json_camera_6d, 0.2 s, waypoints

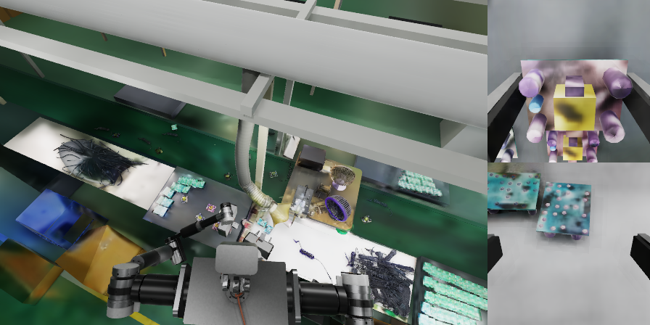R 120 424 1387, 37 -14 92, 86 41 -29, 73. L -81 370 1354, 1 57 82, -37 77 -53, 51. Camera 1434, 0 -57 -82
{"right": {"position": [0.120, 0.424, 1.387], "rotation": [0.338, -0.899, -0.279, 0.865, 0.413, -0.286], "gripper": 0.073}, "left": {"position": [-0.081, 0.370, 1.354], "rotation": [0.930, 0.296, -0.219, -0.368, 0.767, -0.525], "gripper": 0.051}}

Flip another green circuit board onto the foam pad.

{"right": {"position": [0.120, 0.424, 1.388], "rotation": [0.340, -0.898, -0.280, 0.862, 0.416, -0.288], "gripper": 0.073}, "left": {"position": [-0.081, 0.370, 1.354], "rotation": [0.929, 0.299, -0.220, -0.371, 0.767, -0.523], "gripper": 0.041}}
